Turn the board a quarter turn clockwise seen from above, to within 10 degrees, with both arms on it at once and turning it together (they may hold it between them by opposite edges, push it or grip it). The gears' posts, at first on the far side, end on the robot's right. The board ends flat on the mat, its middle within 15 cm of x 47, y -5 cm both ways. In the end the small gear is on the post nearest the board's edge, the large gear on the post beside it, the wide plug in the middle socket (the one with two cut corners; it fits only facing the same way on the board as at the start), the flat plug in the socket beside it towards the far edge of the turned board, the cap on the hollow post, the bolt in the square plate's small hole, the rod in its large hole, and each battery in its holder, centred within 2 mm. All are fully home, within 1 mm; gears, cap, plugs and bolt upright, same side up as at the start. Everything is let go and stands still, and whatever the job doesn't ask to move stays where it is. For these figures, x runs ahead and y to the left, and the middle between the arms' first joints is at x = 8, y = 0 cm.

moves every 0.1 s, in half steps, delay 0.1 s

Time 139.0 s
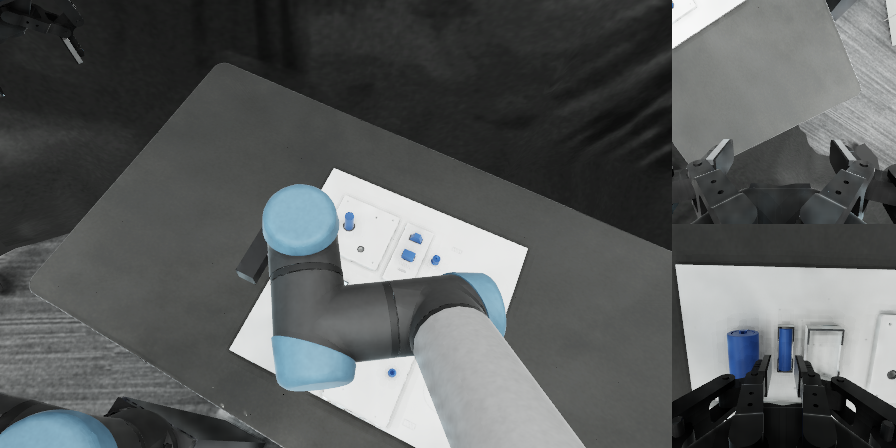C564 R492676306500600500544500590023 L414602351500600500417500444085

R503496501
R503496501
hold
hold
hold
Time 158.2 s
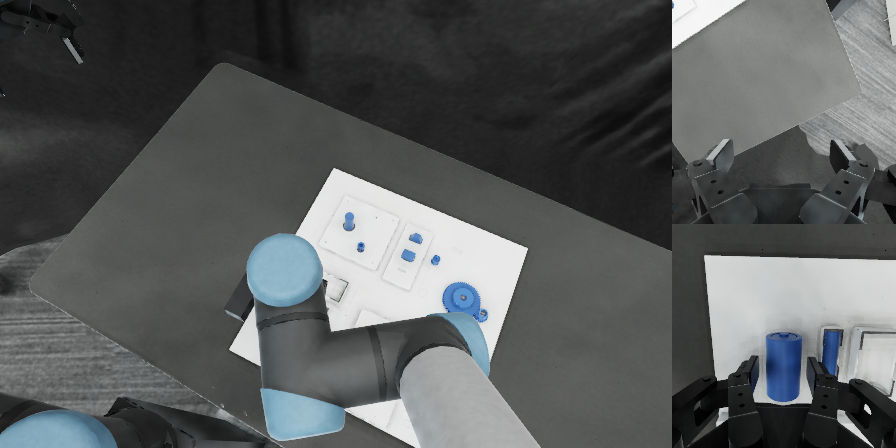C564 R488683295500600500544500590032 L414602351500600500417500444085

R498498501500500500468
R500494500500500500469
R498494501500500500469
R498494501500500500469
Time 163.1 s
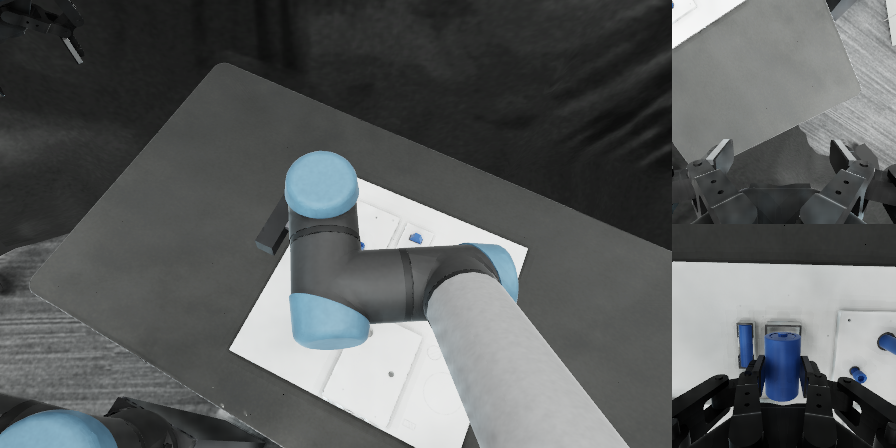C564 R497676315500600500544500590031 L414602351500600500417500444085

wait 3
R498502501
R498504501
R498506501
R500506500
R500508500
R501508502
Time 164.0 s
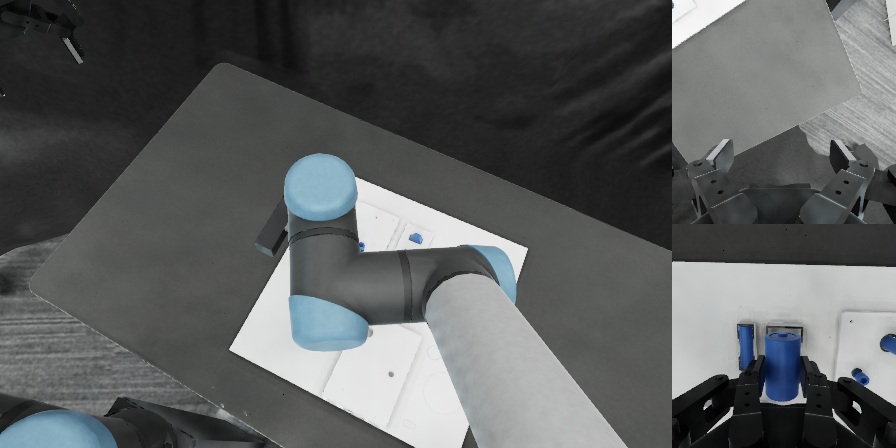C564 R497677315500600500544500590031 L414602351500600500417500444085

R501508502
R501508502
R500508500
R500508500
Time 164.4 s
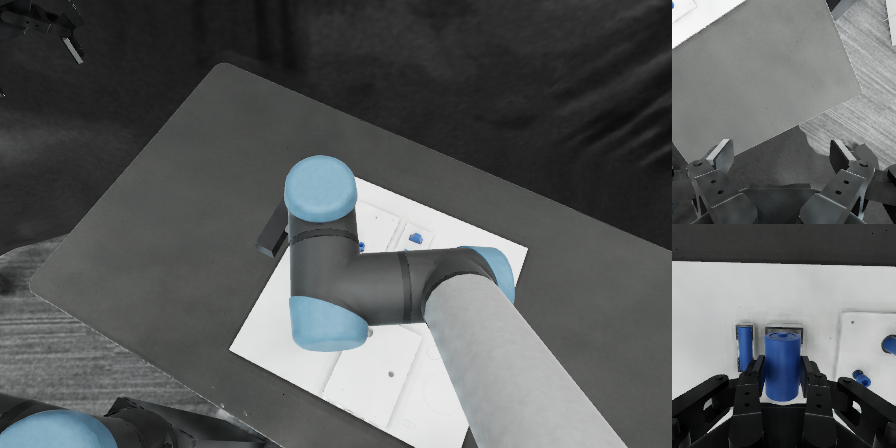C564 R497678315500600500544500590031 L414602351500600500417500444085

R500510500
R500510500
R502508499
R502508499
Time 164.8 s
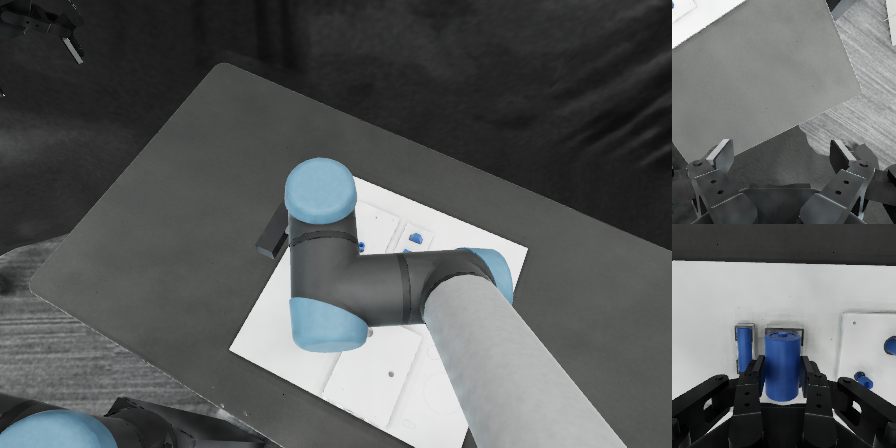C564 R497679315500600500544500590031 L414602351500600500417500444085

R502508499
R501508502
R501508502
R501508502
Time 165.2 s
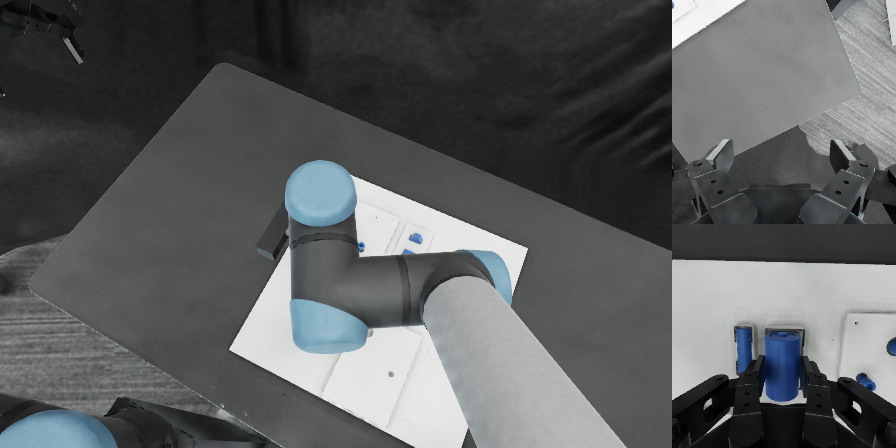C564 R497680315500600500544500590031 L414602351500600500417500444085

R501508502
R502508499
R502506499
R502506499
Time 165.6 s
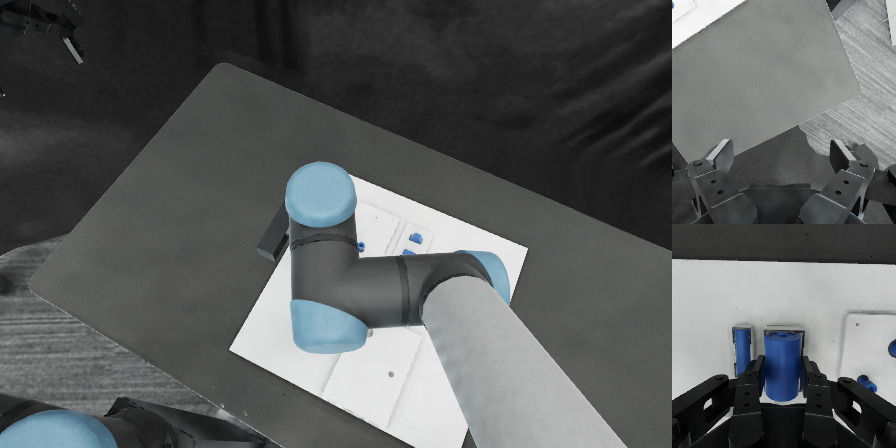C564 R497681315500600500544500590031 L414602351500600500417500444085

R500506500
R501506502
R500506500
R502506499
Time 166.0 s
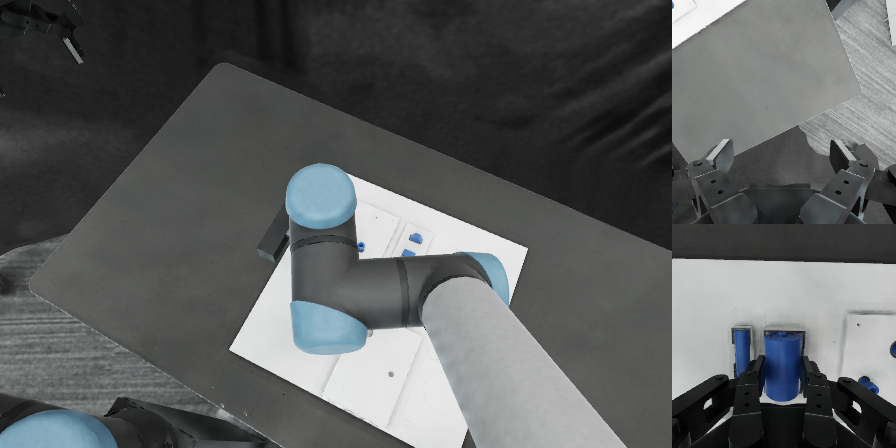C564 R497681315500600500544500590031 L414602351500600500417500444085

R502506499
R502504499
R502504499
hold
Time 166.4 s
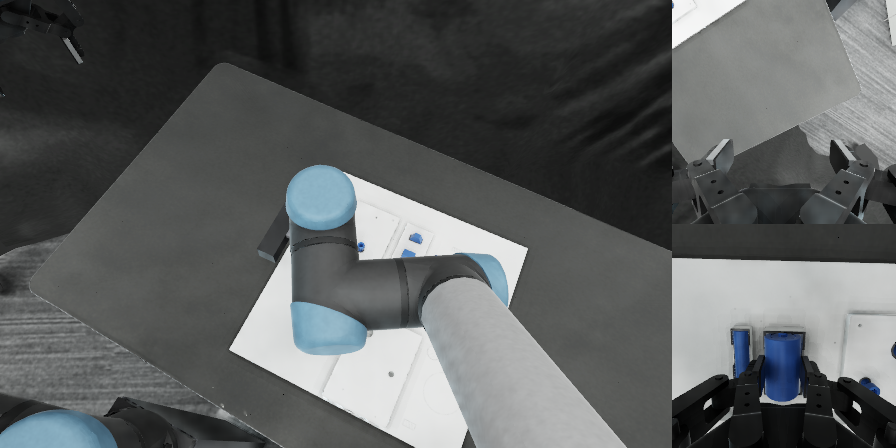C564 R497682315500600500544500590031 L414602351500600500417500444085

hold
hold
R500502500500500500514
R500502500500500500510
R500502500500500500510
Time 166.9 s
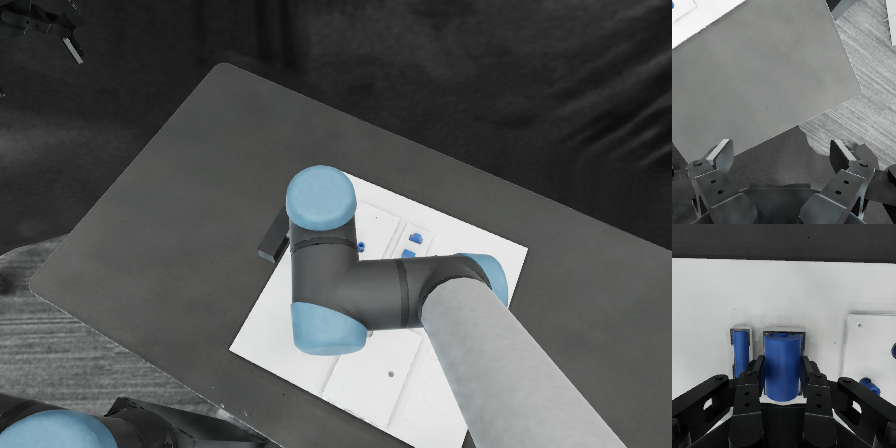C564 R497682315500600500544500590031 L414602351500600500417500444085

R502502499500500500510
R502502499500500500508
hold
hold
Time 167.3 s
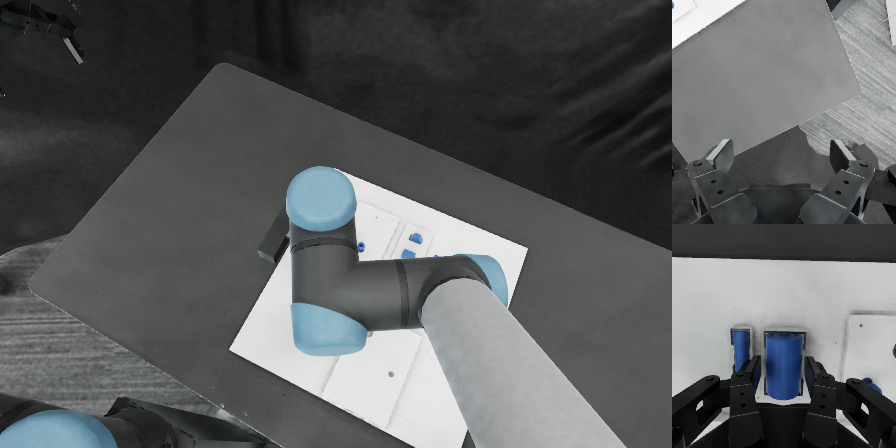C564 R497682315500600500544500590041 L414602351500600500417500444085

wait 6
R501498502
R498492501
R498486501
R498472501
R499458503
R510430498
R522406496
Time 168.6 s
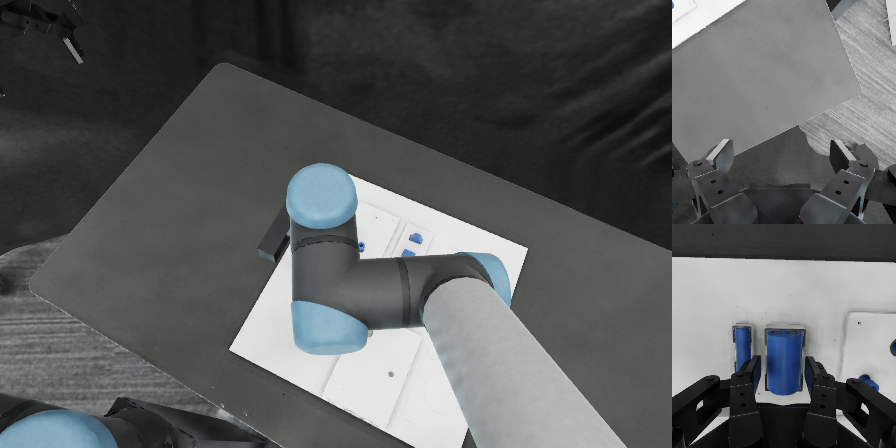C564 R497679315500600500544500590041 L414602351500600500417500444085

R539384491
R551372488
R564364483
R572362480
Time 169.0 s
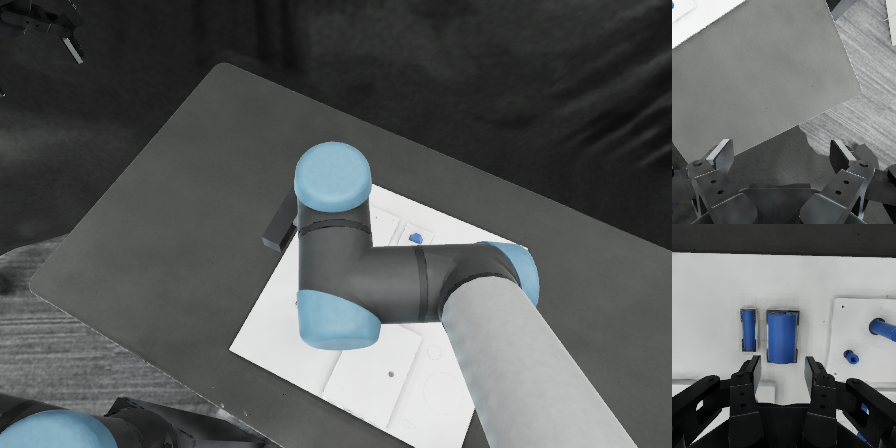C564 R502666314500600500544500590041 L414602351500600500417500444085

R579360477
R584360477
R589360475
R593360474
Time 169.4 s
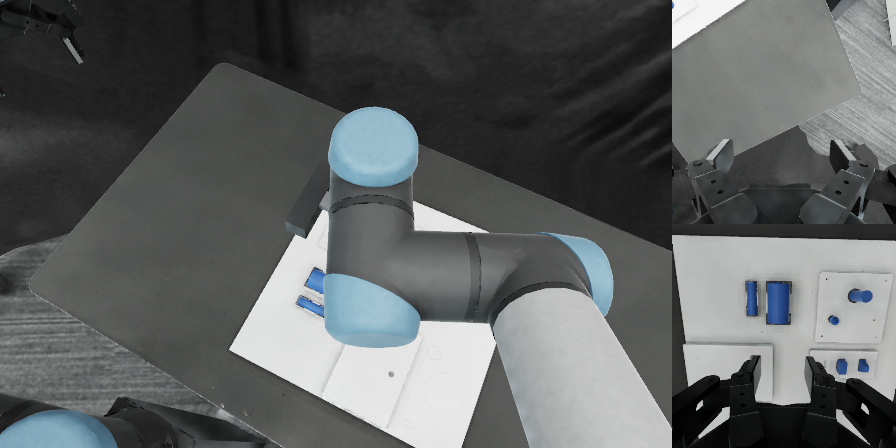C564 R512650311500600500544500590041 L414602351500600500417500444085

R597360472
R600360471
R604358469
R606358468
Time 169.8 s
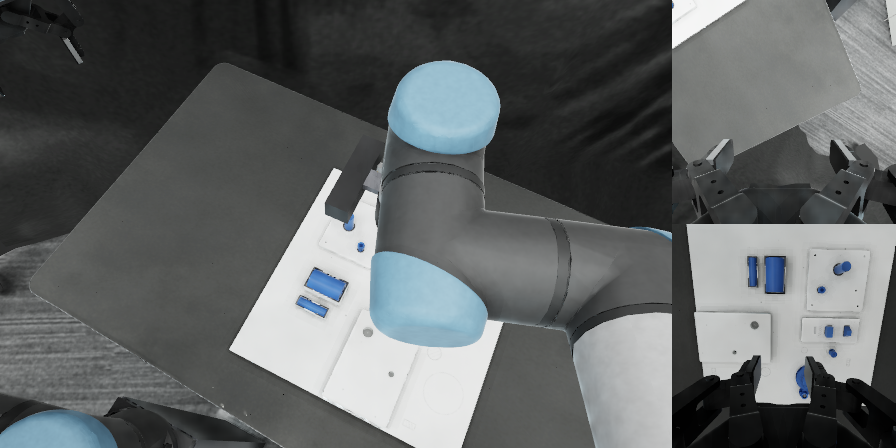C564 R524634308500600500544500590041 L414602351500600500417500444085

R580392474
R555424482
R530454490
R515474494
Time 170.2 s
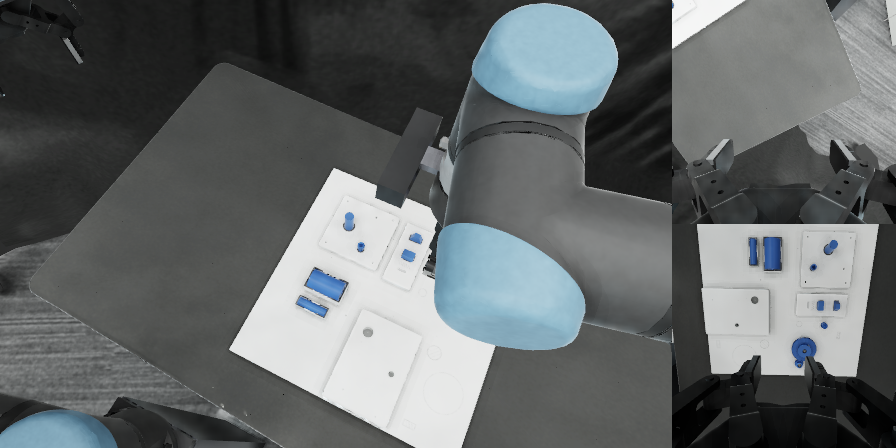C564 R533622305500600500544500590041 L414602351500600500417500444085

R506486498
R502490499
R500494500
hold
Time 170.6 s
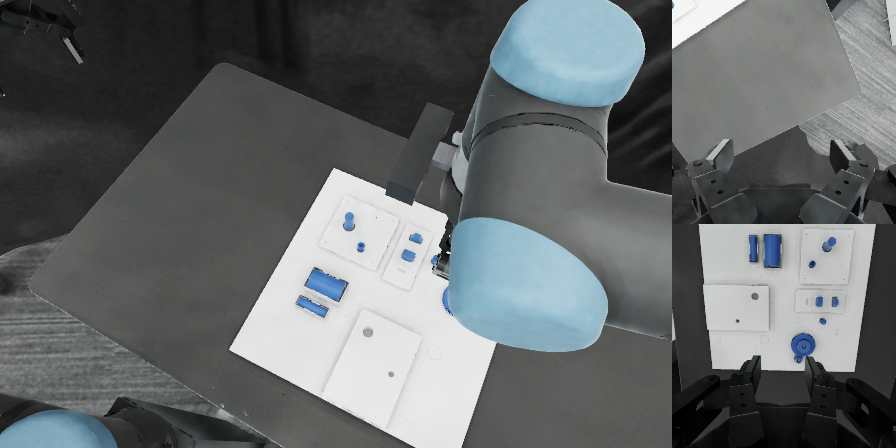C564 R534621305500600500544500590041 L414602351500600500417500444085

hold
hold
hold
hold
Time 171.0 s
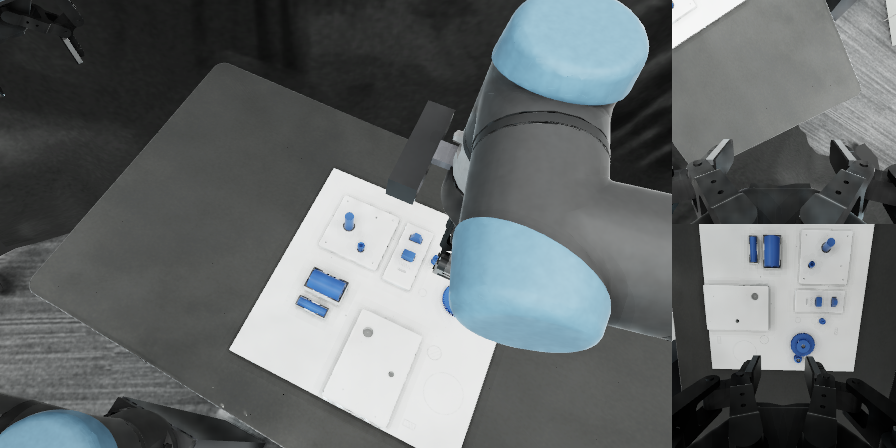C564 R534620305500600500544500590041 L414602351500600500417500444085

hold
hold
hold
hold
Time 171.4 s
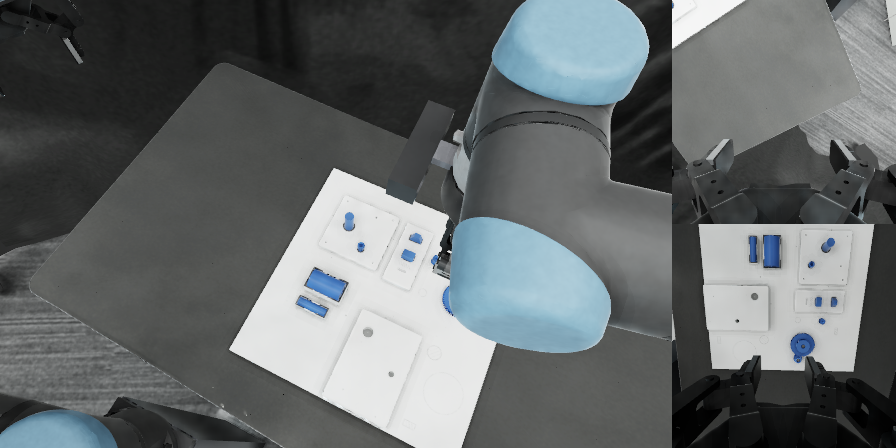C564 R534620305500600500544500590041 L414602351500600500417500444085

hold
hold
hold
hold
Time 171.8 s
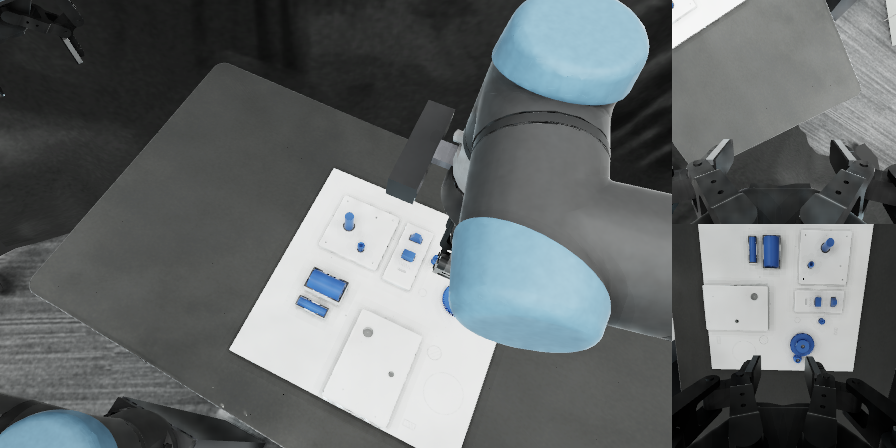C564 R534620305500600500544500590041 L414602351500600500417500444085

hold
hold
hold
hold
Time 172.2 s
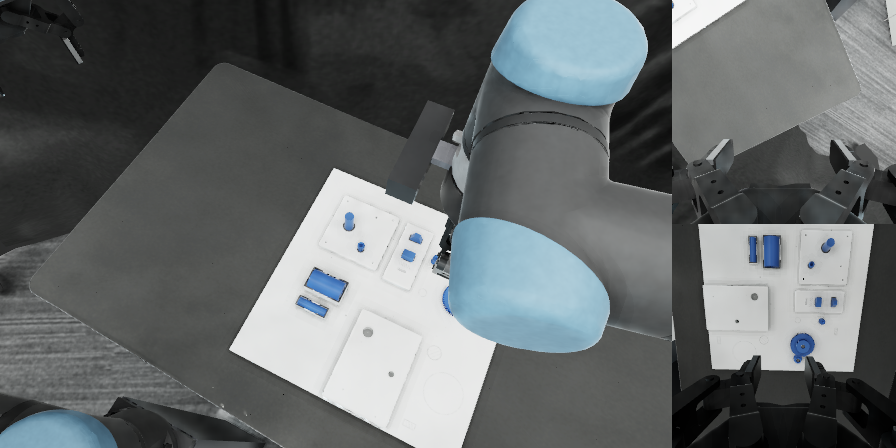C564 R534620305500600500544500590041 L414602351500600500417500444085

done
